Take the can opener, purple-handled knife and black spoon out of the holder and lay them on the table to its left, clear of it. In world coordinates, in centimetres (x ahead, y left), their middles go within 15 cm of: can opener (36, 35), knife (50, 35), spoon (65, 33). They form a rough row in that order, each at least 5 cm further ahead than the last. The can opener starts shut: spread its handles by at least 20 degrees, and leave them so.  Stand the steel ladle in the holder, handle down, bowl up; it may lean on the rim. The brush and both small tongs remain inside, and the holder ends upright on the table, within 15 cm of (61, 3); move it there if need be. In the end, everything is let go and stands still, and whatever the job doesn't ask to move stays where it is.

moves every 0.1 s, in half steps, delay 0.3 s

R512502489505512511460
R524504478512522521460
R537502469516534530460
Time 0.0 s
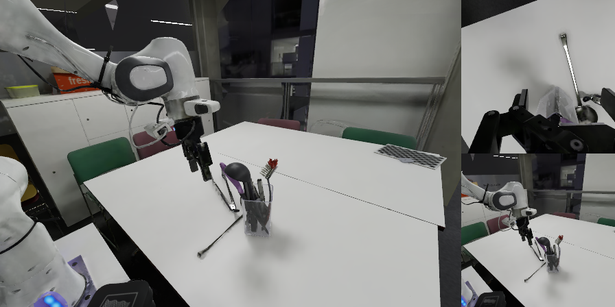C526 R474575369512599489448516584087e367472322

R548500464518536536462
R553500465519536538472
R556502468521536539481
R557502470521536539491
R558502471519536538500
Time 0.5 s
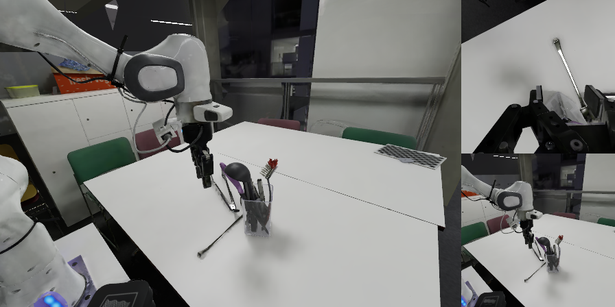C526 R477576365498600496461503592051e372472324

R558502474519536538500
R557502477519536538500
R558504481521536539500
R559506483521536539500
R561508486519534538500
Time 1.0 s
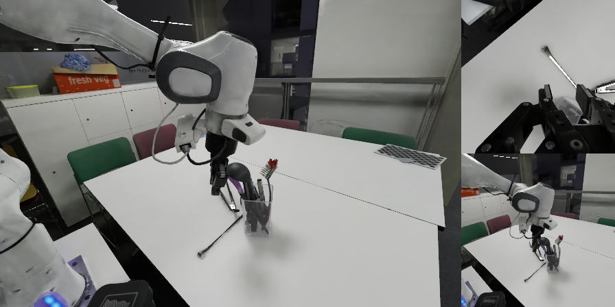C526 R484577359477596513487484598036e388473330

R562512490519534538500
R563512495521536537500
R563514499519538538500
R563516502519538538500
R562516505518538539500
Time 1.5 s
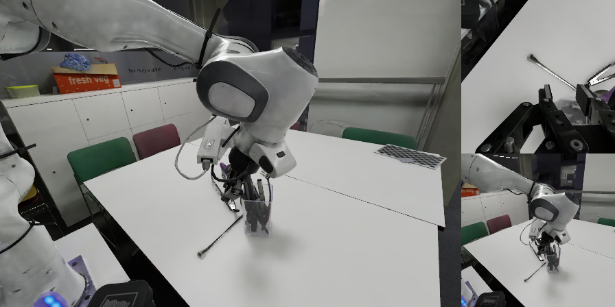C526 R492579356461586533515471594036e406479335

R561518510519538541500
R562518515519538541500
R563520519519538541500
R562522522519538538500
R560522526521538539500
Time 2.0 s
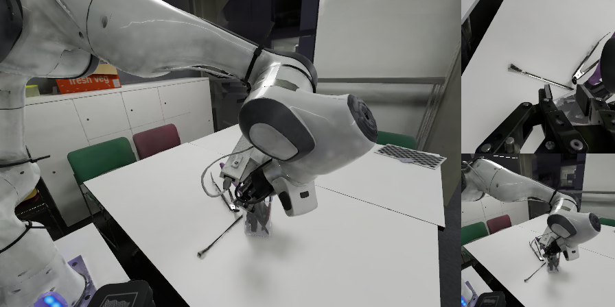C526 R500583357453570554545466583036e423489336

R558522527521538539500
R544512518514526530500
R542510514514524527500
R539504517513522525500
R539500517513524525500
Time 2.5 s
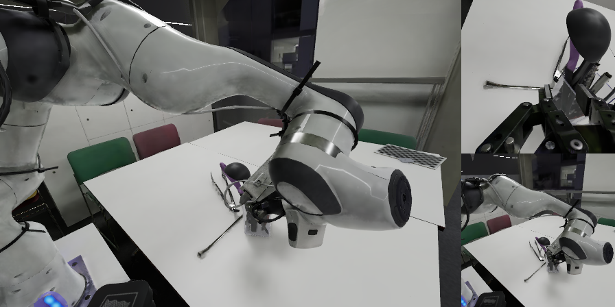C526 R509589361456552573570469564036e435501333

R530498511509516520500
R526498509510514517500
R525496507509512516500
R526496509509514516500
R526496509509514516500
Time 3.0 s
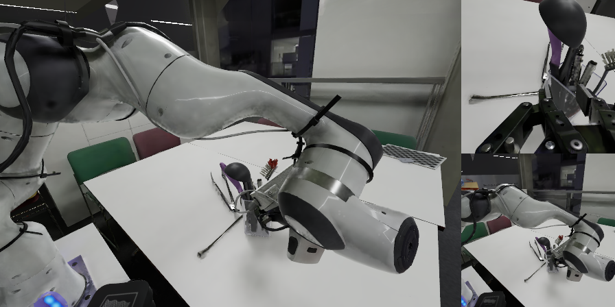C526 R514592364460541582581475553036e440507331

R523496508509514516500
R523498508509514516500
R518494504508510511500
R516492501506506508500
R512490499505504507500
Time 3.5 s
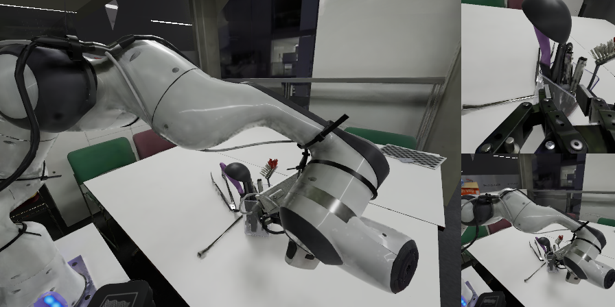C526 R517594365464535586587479545036e442510330

R510488500503502505500
R510486500503502505500
R510488500503502505500
R509490499
R506494498
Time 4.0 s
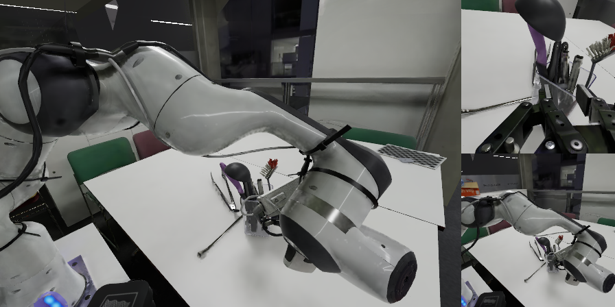C526 R518595366465533588589481542036e443511329

hold
hold
hold
hold
hold
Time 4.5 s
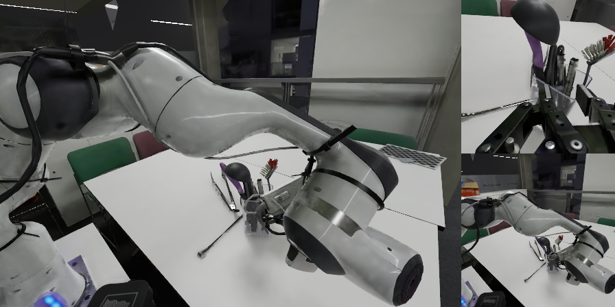C526 R520593366465531589589482541036e444512328

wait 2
R488506528
R478512555500498500500
R473514568
R466520583497498500500
R463522585
R467516570495500496500
R466514563497502495500
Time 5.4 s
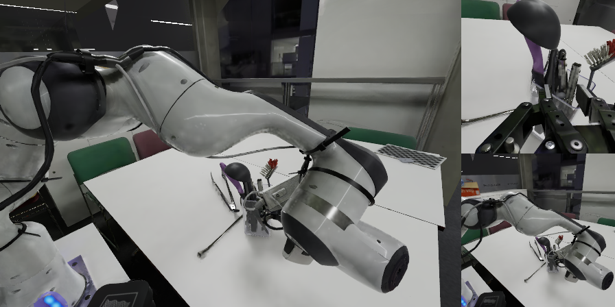C526 R518594372463529588589483543036e444512330

R468510552497504495500
R471510545497504495500
R474508533498504494500
R476508529498504494500
R477508523498504494500
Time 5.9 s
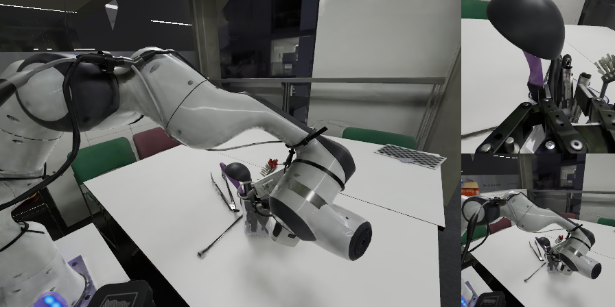C526 R513598385460529587588484545036e443511336

R479508522497504492500
R479506519497504492500
R479506519497504492500
R481506518497504492500
R481506518497504492500
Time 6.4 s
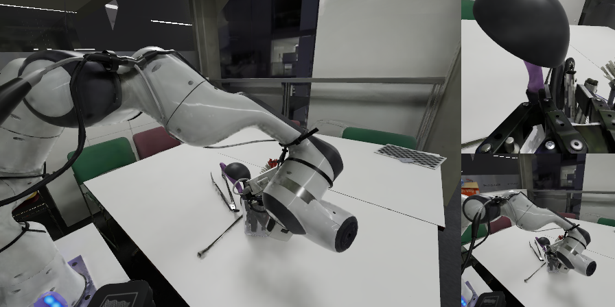C526 R511599390460529587588485545036e442510338

R485506513497502492500
R486504508497502492500
R488502504498502494500
R488502501498504494500
R488502501498504494463
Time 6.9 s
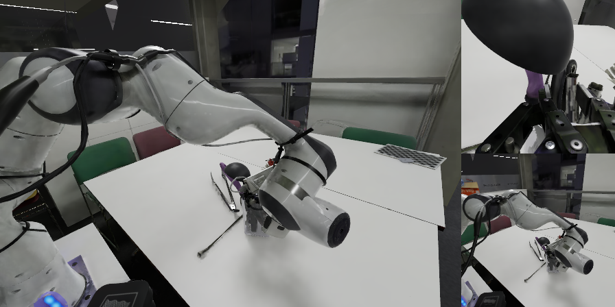C526 R510600393460529587588485545036e441509339

R488500501497504492463
R488500501498502494467
R490498503499502496476
R493500500499500498486
R497502500499500498493
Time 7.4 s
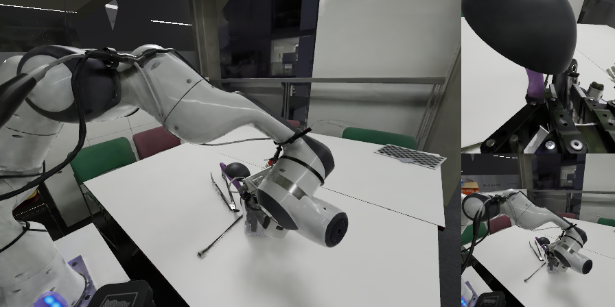C526 R509600393462530587588483544019e440508339

R499500498500500500494
R502500499500500500494
hold
hold
R495466493
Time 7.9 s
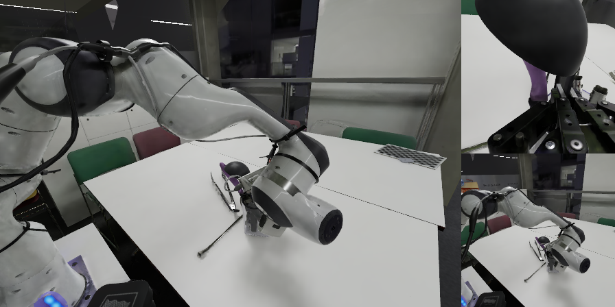C526 R508600394463531587588482544006e439506340

R488432486
R482400481
R475378476
R470366475
R468366476
R467358482497498507493
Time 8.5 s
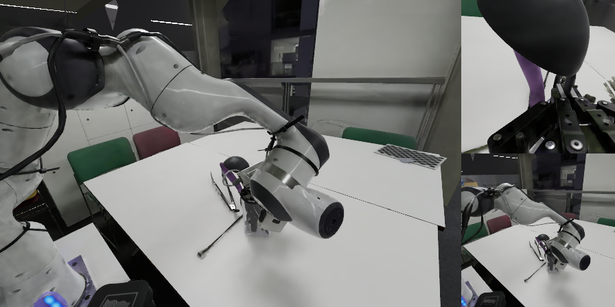C526 R508593393464531588588480543006e436502339

R468352486497498507493
R471344491497498507493
R474338494497498507493
R469352505493496505493
R466368514491496504493
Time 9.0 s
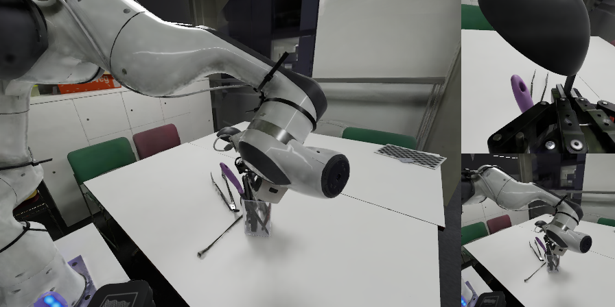C526 R505567391465531588588479543006e424490336

R454418535486496500493
R442462556480496497494
R439498566478496496494
R435518571475498493494
R435524571475498493494
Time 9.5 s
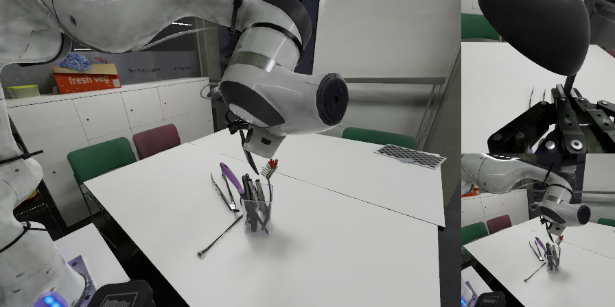C526 R500542394464534587587478544006e412482334

R435524568474500491494
R449516549478500493494
R450514547478500493494
R449514549478502493494
R447518557476502490494
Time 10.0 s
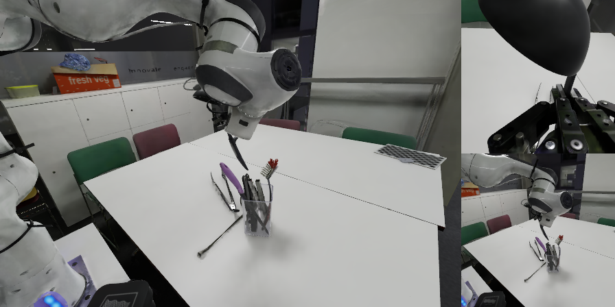C526 R489545409464546581584479549006e401477336

R455514547480502492494
R453512551480500492494
R452514554479500491494
R450518560477500489494
R459514549480502492494
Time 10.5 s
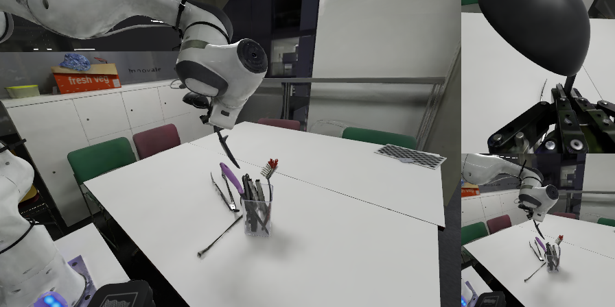C526 R479549420467557575582479553006e392474336

R455512551480502492494
R457512553479502491494
R454514560477500489494
R463510551481500491494
R459512553481502491494
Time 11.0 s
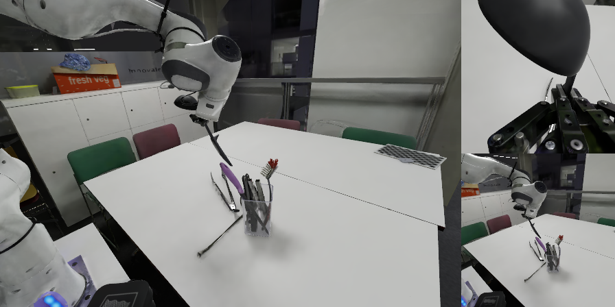C526 R470552431470567568580479556006e386473337

R461514555480502489494
R456516563477502489494
R464510553481502491494
R462510557481502491494
R463512558480502489494
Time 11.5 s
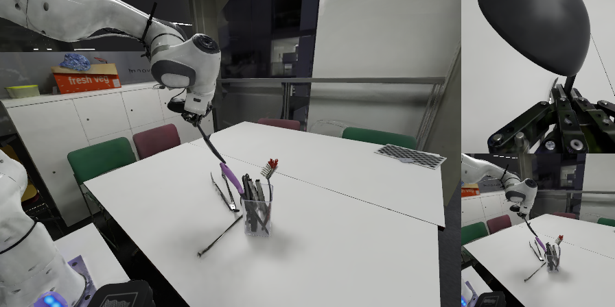C526 R460556442474576560578480559006e382473338

R459514566479502488494
R467512558483502490494
R467514565483500490494
R470518568481500491494
R465520579479502491494
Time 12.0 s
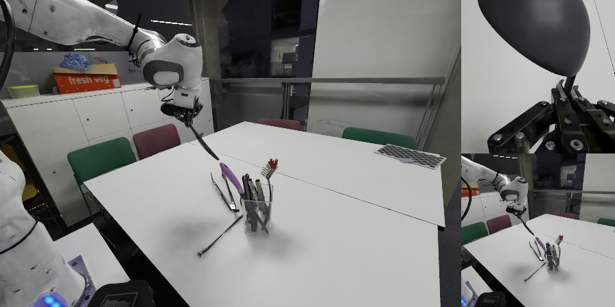C526 R450559452479584550576481563006e380473340

R476514573483502493494
R475514579484502492494
R475514582484502492494
R470516590481502491494
R476512581485502493494
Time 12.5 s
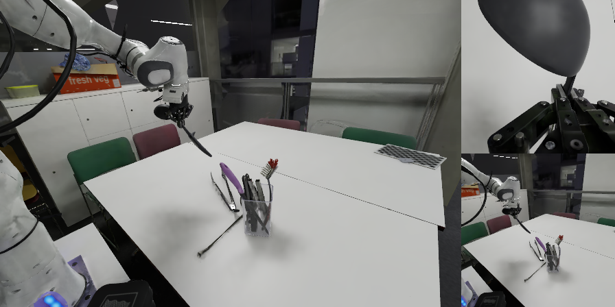C526 R440562462485590540573483566006e380473344

R474514585484502492494
R475516586483502493494
R468518594481502491494
R475514582484502494494
R472516581481502494494
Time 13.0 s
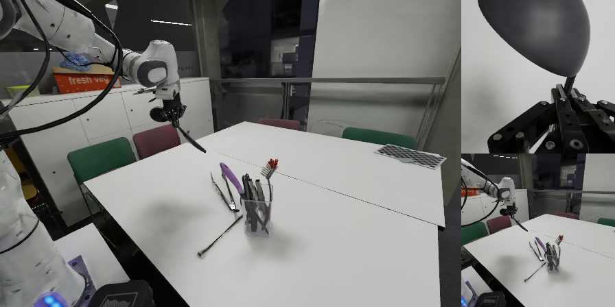C526 R432566472491595530571485568006e383475350

R473518580480502492494
R468520586477502492494
R476516576482502496494
R477524578481504494494
R480532578480504492494
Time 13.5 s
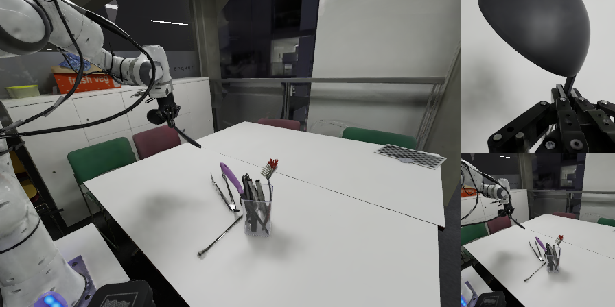C526 R423569484498598521569486571006e387479360

R478538579479504491494
R477552582477504489494
R479564581477504489494
R489564574479504491494
R497574566480504489494
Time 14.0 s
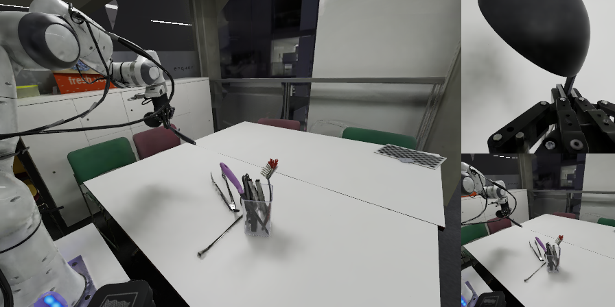C526 R414574495504599510567490574006e389486372

R506580560480506489494
R508580553483506490494
R511588546483506490494
R515592538485506489494
R519598533485506489494
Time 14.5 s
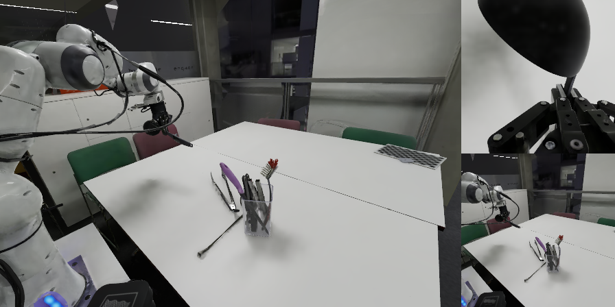C526 R407586504510600499565494576006e389498387

R521574527489506491494
R522576524489506491494
R522578521489506491494
R522588521487506489494
R521576519489506491494
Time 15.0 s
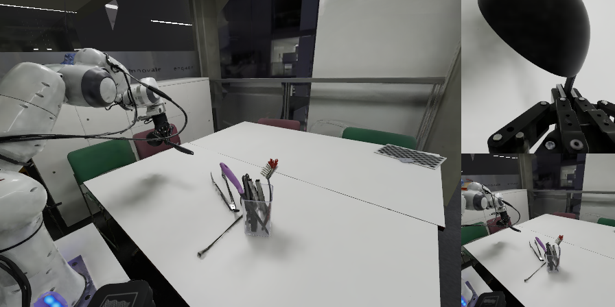C526 R406602509514599492564497577006e388511397

R518582519489506491494
R520586518489506491494
R520594518490506490494
R522574517491506491494
R522574514494506492494
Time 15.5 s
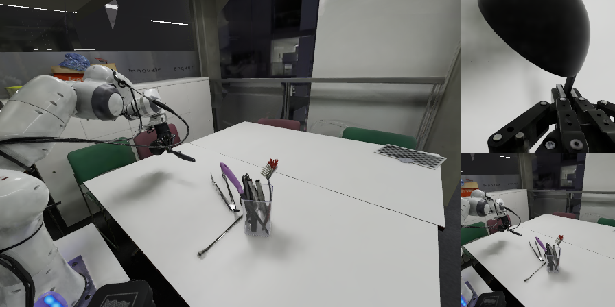C526 R406616511517598486564500577006e387522403

R523568511494506492494
R523564508495506493494
R522550507495506493494
R522544504495506493494
R521538502498506494494
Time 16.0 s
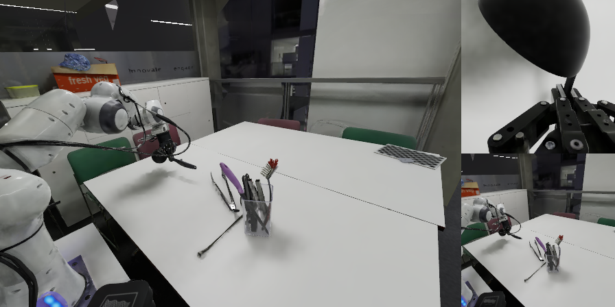C526 R405630513519597483564501577006e385534408

R520534501498504494494
R520532501498504494494
R522530504498504494494
R521530505501504494494
R521530505501504494494
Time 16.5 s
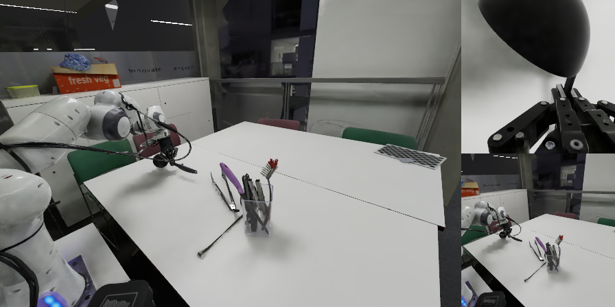C526 R405637513519596482564502577006e385541409

R522530504501504494494e499546506
R522524504499506496494e499542506
R522520504501506494538e498540504
R521514505501506494538
R518512504499504496536e498532504
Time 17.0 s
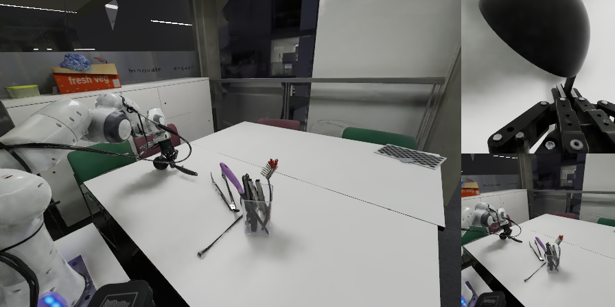C526 R405640512519596482564502577006e384543409

R518512504499504496526
R517514503499504496518
R514512500498504497509
R510506500
R506498501
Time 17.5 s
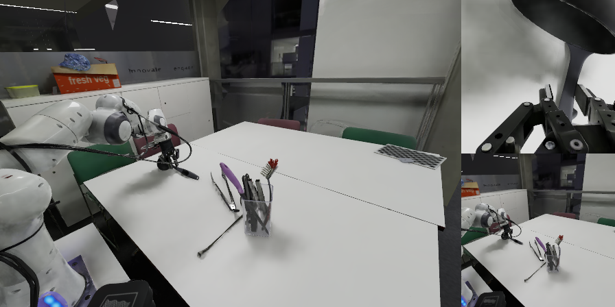C526 R407641513521596482564501577039e384544410

R502494503
R500494503
R500496500
hold
hold
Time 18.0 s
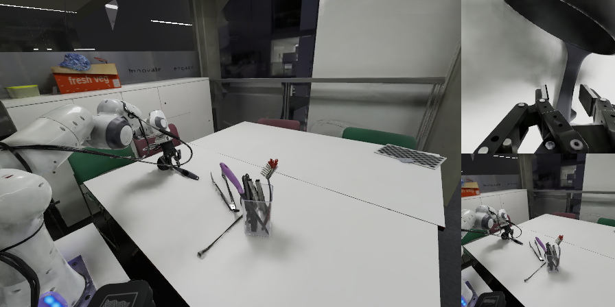C526 R408643513521596481565501576044e384548410

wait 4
R511454487
R521406478
R539378455503498505500
R556362433504494509500
R560384416505490514500
R555414402504488517500
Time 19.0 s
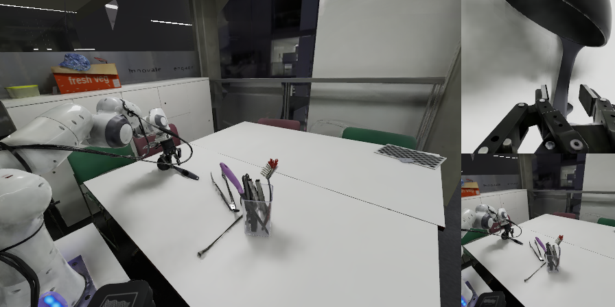C526 R410638513522596481566500575044e385544409

R544440396506486518500
R520466415506488515500
R514470416506488515500
R517466420507486517500
R525460418510486517500
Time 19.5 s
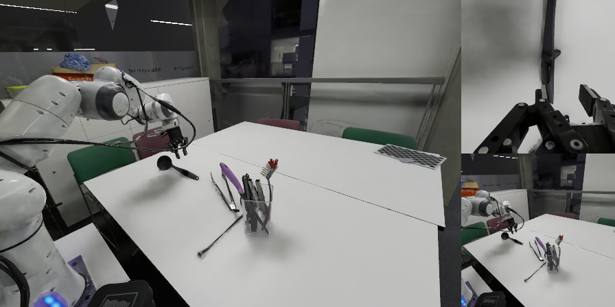C526 R425620504518597485564500577044e394520401

R520462432509488516500
R525458428510488515500
R525458428510486515500
R529456423512484516500
R521462436509486513500
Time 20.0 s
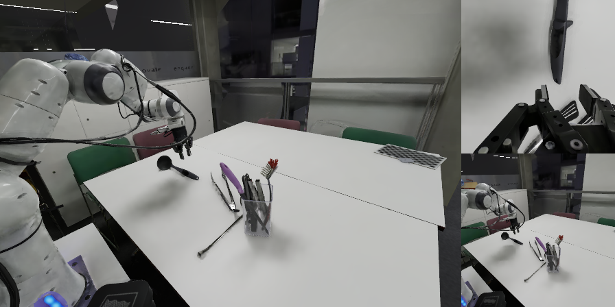C526 R433615492511599488560503580044e399507391

R524460434512488514500
R524458434512486514500
R529456430513486515500
R523462439511488512500
R526460440511488512500
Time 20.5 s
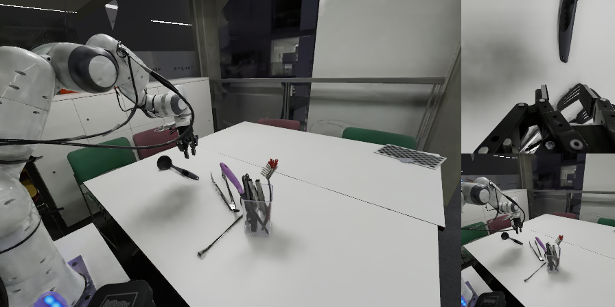C526 R442609481504600492556504583044e403498381

R528460439513486511500
R533456435514486512500
R525462445513488511500
R527460442513488511500
R529460440511486512500
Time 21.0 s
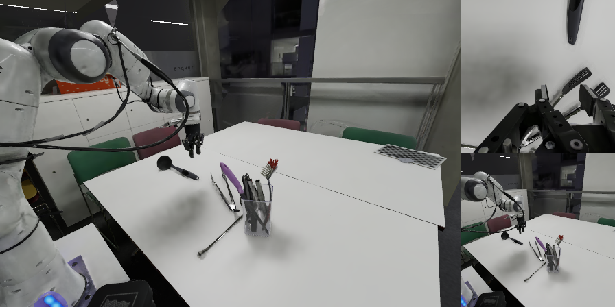C526 R451603470497600497551505586044e405492373

R533458432512486514500
R523464442510488510500
R526462440508488511500
R525458438508486511500
R530454435509486513500
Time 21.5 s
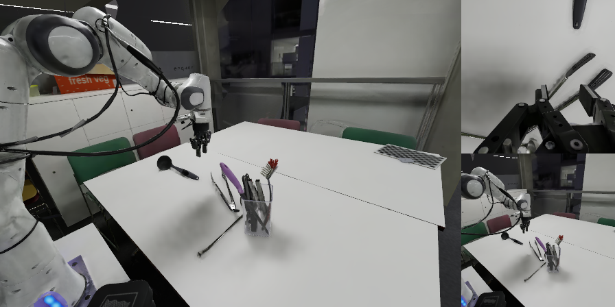C526 R461598460490599502547503588044e406488365

R522460445508488511500
R528460443508488511500
R530458442509488513500
R538454439510486515500
R533460450510488510500
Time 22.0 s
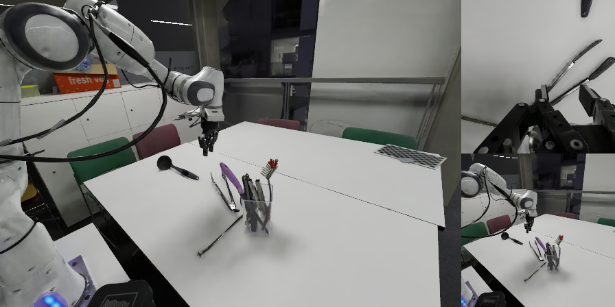C526 R469592449483598505542502591044e408486359

R537458449510488510500
R537458449511488512500
R544454444512488514500
R536458455510490510500
R541460454510488510500
